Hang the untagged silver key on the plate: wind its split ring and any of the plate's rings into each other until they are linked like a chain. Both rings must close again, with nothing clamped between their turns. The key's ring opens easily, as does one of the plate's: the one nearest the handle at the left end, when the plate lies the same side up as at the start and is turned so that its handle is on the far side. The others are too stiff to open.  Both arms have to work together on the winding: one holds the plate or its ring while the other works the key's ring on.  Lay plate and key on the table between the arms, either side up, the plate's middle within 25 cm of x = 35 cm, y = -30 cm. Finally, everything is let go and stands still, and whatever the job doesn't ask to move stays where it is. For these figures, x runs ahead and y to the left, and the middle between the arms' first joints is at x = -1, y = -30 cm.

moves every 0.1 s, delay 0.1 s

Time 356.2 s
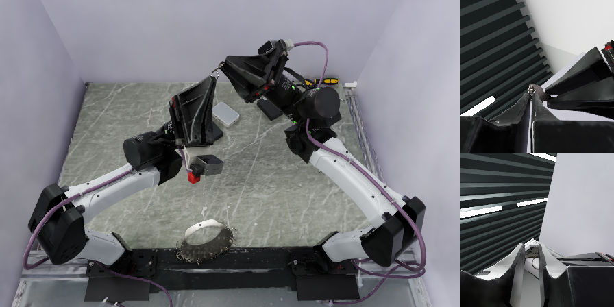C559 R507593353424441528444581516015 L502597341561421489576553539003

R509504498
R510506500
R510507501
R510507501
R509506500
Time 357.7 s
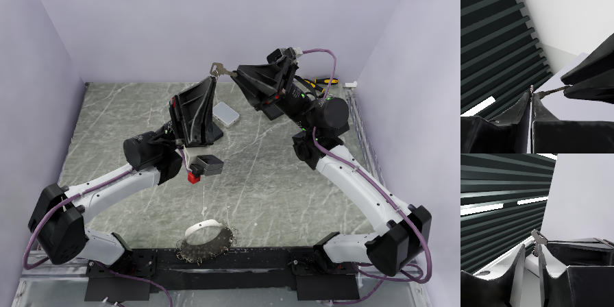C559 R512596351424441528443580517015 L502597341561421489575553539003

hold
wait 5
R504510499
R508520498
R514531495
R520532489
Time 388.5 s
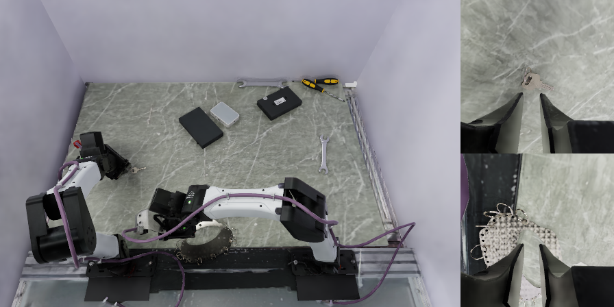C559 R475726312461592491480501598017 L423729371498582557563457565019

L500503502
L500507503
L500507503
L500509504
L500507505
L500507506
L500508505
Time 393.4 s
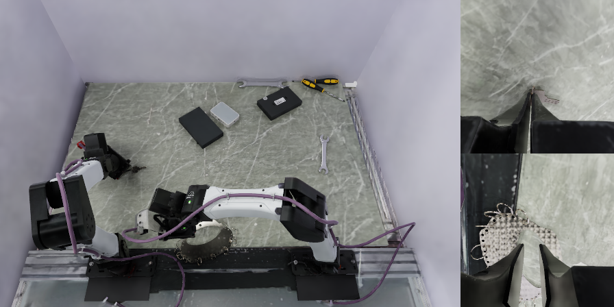C559 R475726312461592491480501598017 L423734374498582557563456565003

L510475496507517509497
L515475493509522512497
L517478488509524514497
L522483482508525514497
L524488479507526514497
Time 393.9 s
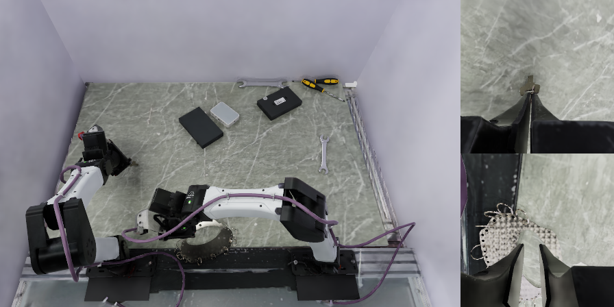C559 R475726312461592491480501598017 L426723373499573568577457547003

L526491477507526513497
L526492476507526513497
L527495475507526514497
L526497475507526514497
L525501476507526514497
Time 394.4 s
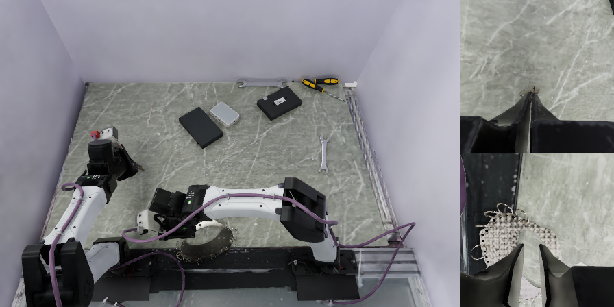C559 R475726312461592491480501598017 L434717367506565575591466522003

L523504476507526515497
L521508479507526515497
L520511481508527515497
L517514486507524513497
L516516491507521512497
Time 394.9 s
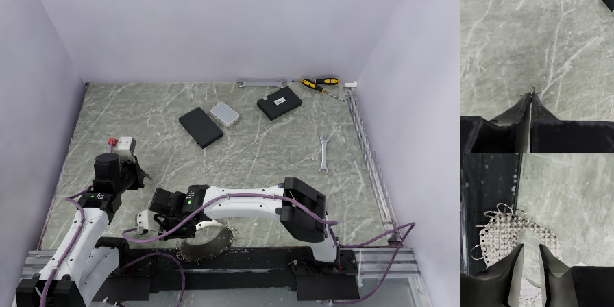C559 R475726312461592491480501598017 L442717359519558579598482490003

L515514500507519510497
L514513506508517508497
L512511512508514506497
L512511515508513505497
L513510516507511504497
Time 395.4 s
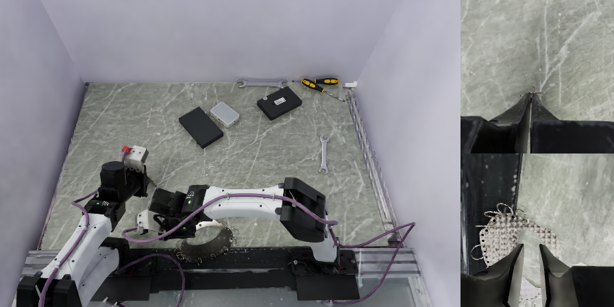C559 R475726312461592491480501598017 L446723358526556578596493473003

L512509517506511503497
L512511515505509503497
L511508517506508502497
L511504518507507501497
L510503517506506501497
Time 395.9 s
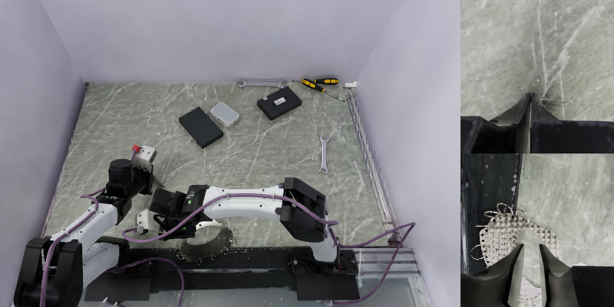C559 R475726312461592491480501598017 L448729362529557576594497466003

L509502515506505500497
L508500510505504500497
L507499510505504500497
L506499510504503500497
L506502510503503500497
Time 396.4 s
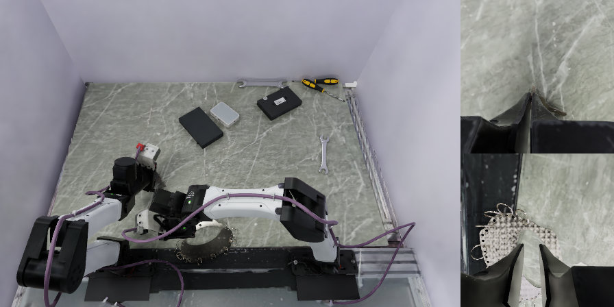C559 R475726312461592491480501598017 L450731366531555577593498464003

L506503510503503500497
L506499510504503500497
L505495509505502500497
L504493508505502500497
L503494507504502500497
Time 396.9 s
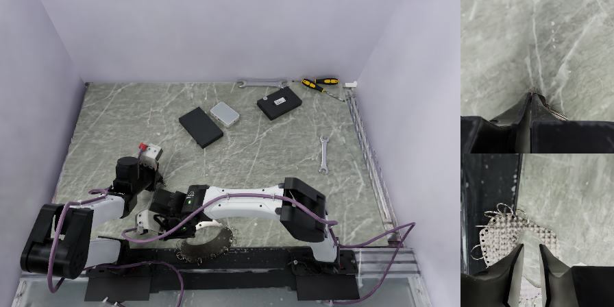C559 R475726312461592491480501598017 L451734367532556577593497463003

L502495506503502500497
L502496505503502500497
L502496504503502500497
L502496504
L501497503
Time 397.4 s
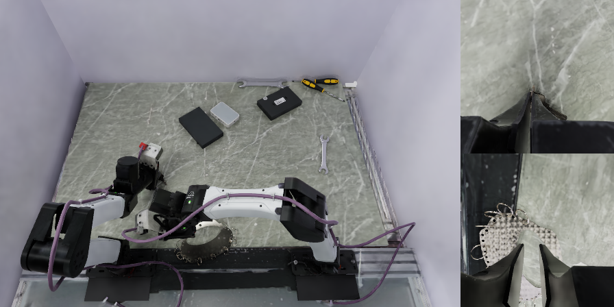C559 R475726312461592491480501598017 L451733368532554578593498463003

L501499501
hold
hold
hold
hold
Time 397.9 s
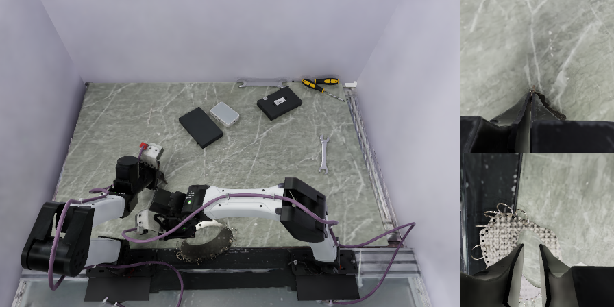C559 R475726312461592491480501598017 L452732369534553578592499461003

hold
hold
R500503500495497502500
R499506499490493504500
R499508499485489506500
R501512501483488506500
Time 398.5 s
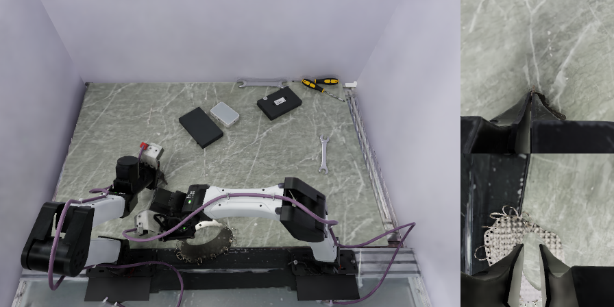C559 R474726311459590485476505597017 L452732369534553578592499461003

R501514502481487507500
R501516499481486507500
R501518495480484507500
R502518493479484507500
R502516493479484507500
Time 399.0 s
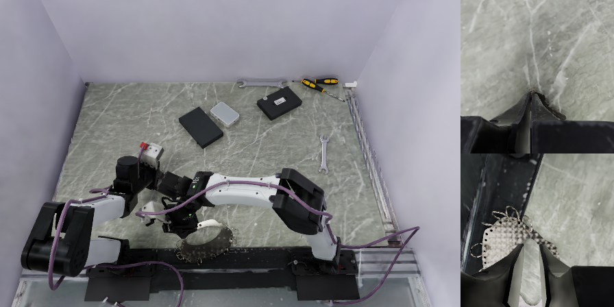C559 R473728312455581462463521590017 L452732369534553578592499461003

R502514494479484508500
R501508495484488507500
R500501495489492505500
R500496495493495503500
R499495496495497502500
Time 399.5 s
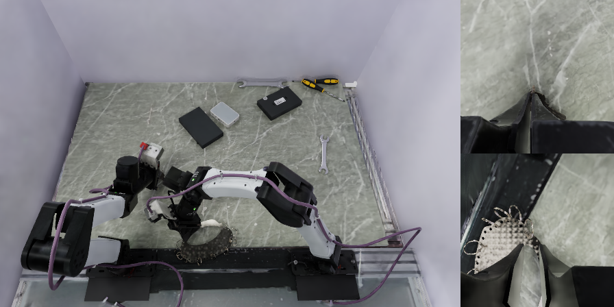C559 R474733311456570444450533580017 L452732369534553578592499461003

R500497498495498501500
R502499498496498500500
R502500499496499499500
R502502500
R502502501
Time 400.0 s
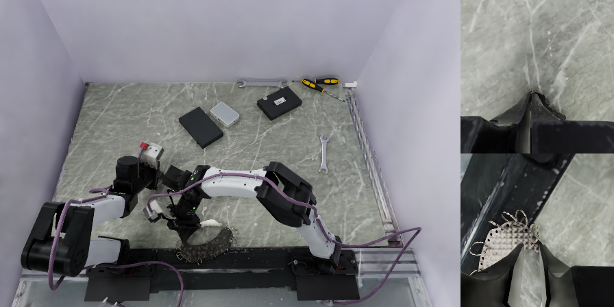C559 R473732310456567440447535577017 L452732369534553578592499461003

R502501501
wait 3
R498502499
R497504497
R496506496
R495508495
R494511493
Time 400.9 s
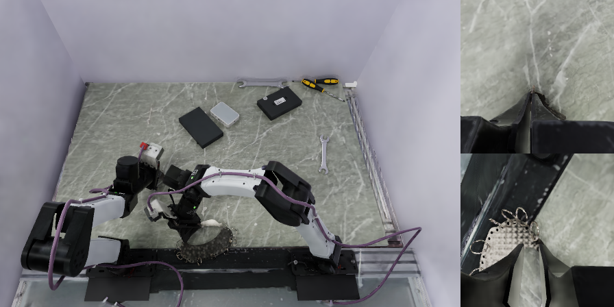C559 R474733310457567439448537577017 L452732369534553578592499461003

R494512493
R495510493
R497509492
R499507493
R500507494
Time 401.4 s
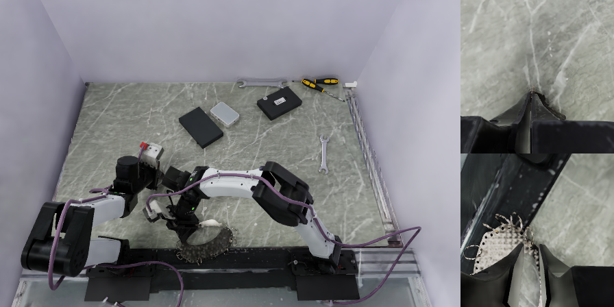C559 R472734310456566440447535577017 L452732369534553578592499461003

R501507494
R501507494
R501507494
R502506496
R501504499
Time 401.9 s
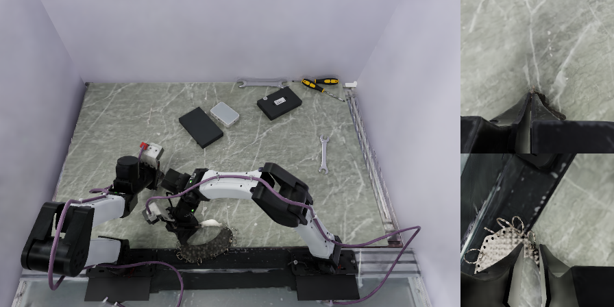C559 R472735309456566439447536577017 L452732369534553578592499461003

R501503502
R501502502
R501501502
R501501502
R501501502
R501501502
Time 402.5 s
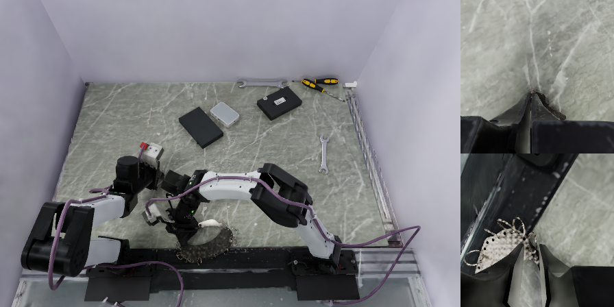C559 R472736308457566439448536577017 L452732369534553578592499461003

hold
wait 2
R500499500
R500498499
R501498498500500500492
R501497498500500500492
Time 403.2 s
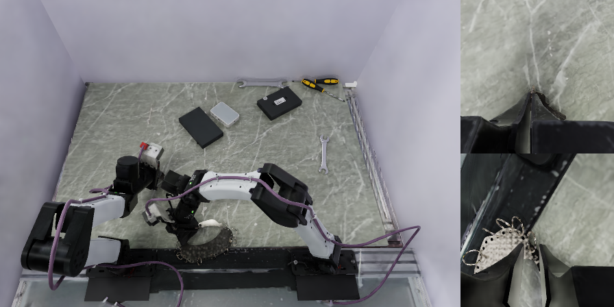C559 R472736308457567440448536577017 L452732369534553578592499461003

R501497498500500500492
R500496499
R500496499
R500496499
R500496499
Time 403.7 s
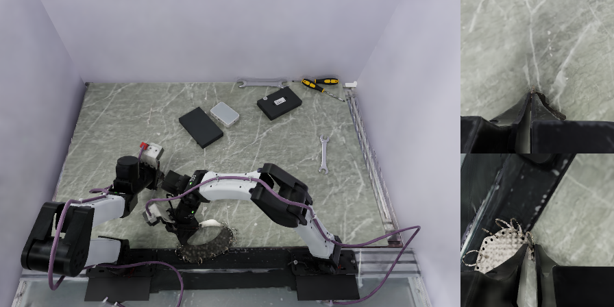C559 R472736308457567440448536577008 L452732369534553578592499461003

R500496499
R500496499500500501492
R500497499500500501492
R500497499
R500497499
R500497500
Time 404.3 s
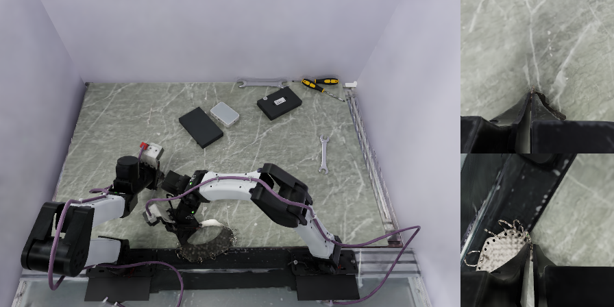C559 R472736308457567439448537577004 L452732369534553578592499461003

R500497500
R499497500
R499497500
R499497500
R499497500
R498497500
R498498500
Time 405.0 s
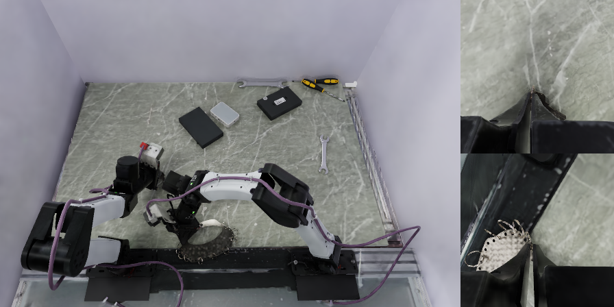C559 R473736308457567440448536578004 L452732369534553578592499461003

R498498500
R498498500
R498498500
R498498500
R498498500
R498498500
R498498501
R498499501
R498499500
R499492501504505502497
R500486501507511505497
R502481502510516506497
R502479505511519507497
R500481511511520507497
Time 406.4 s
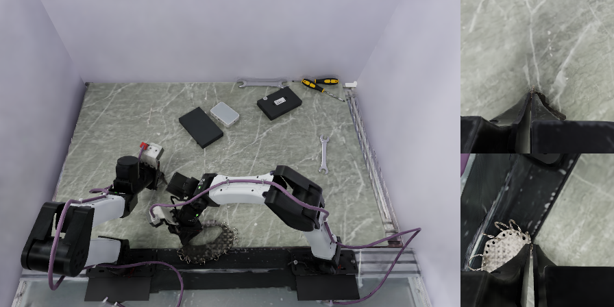C559 R474731307450568447453530583004 L452732369534553578592499461003

R502485516511521507497
R505488519511521506497
R507487520511521506497
R507485521510519505497
R507484522509517504497
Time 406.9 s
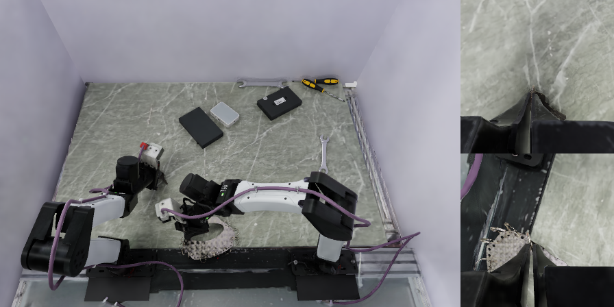C559 R478722310434568468470515594004 L452732369534553578592499461003

R508484522508515504497
R510485522508514503497
R513486522507514502497
R513485522507514502497
R510494519505512500497
